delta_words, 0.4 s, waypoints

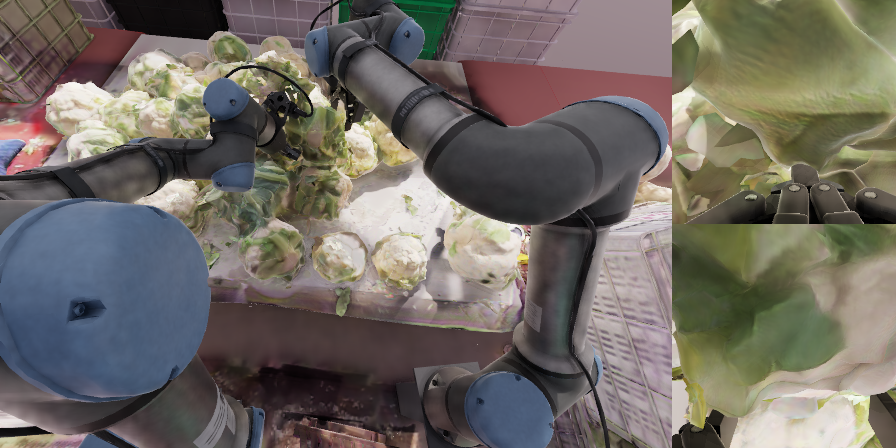R 39 556 653, -17 98 -11, -50 1 86, 75. L -97 606 564, 29 87 40, 82 -1 -57, 0. Camera 757, 4 87 49, 100 -5 0

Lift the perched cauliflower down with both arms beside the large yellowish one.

R left 3 up 35 near 1 tipaway 0 close 1 L right 2 up 35 away 1 tipaway 0 open 1
